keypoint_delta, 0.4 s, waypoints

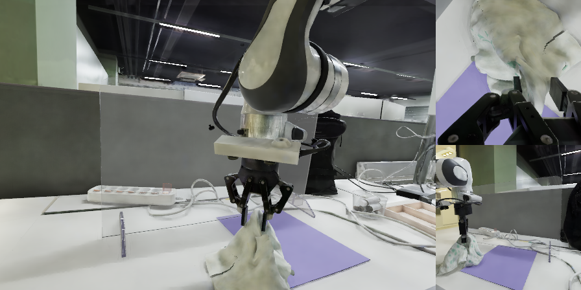R 87 198 424, 0 100 0, -92 -1 40, 39. Camera 310, 1 10 99, 100 -6 0

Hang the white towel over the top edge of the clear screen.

R501496500464500516535500485
